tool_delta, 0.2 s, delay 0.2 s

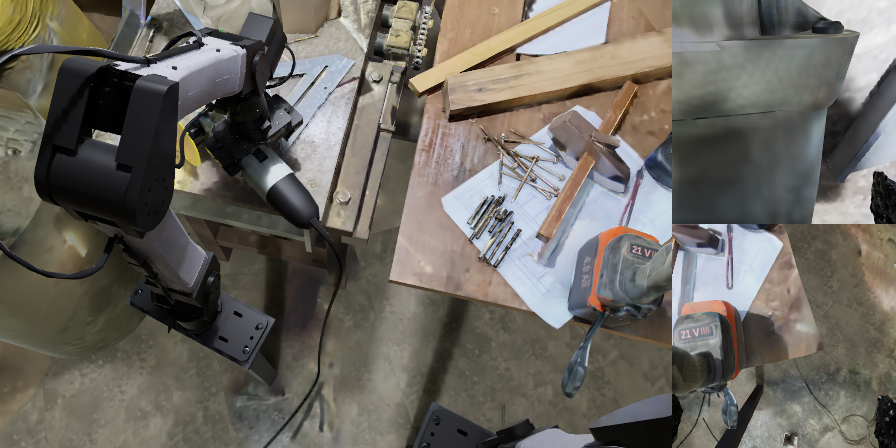R 480 499 139, 19 90 40, 89 2 -46, 94. L -121 772 434, 1 100 5, 75 -4 66, 93. Camera 801, 0 93 37, 100 0 0

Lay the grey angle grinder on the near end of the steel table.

R500500500 L495488471506497499501
